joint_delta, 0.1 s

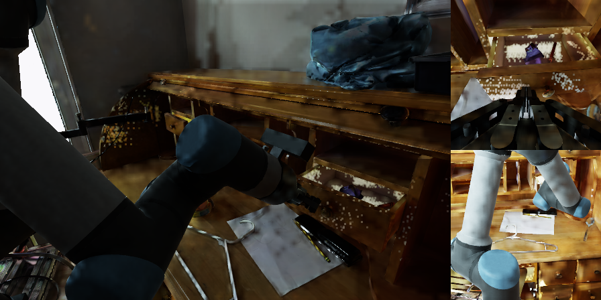R joints -211 -70 122 -182 -58 -32, 652 -78 212, 74 18 -64, 23 -97 0, 1. Camera 378 -407 504, 29 87 -39, 94 -34 -6

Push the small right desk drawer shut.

R535540441503477531499
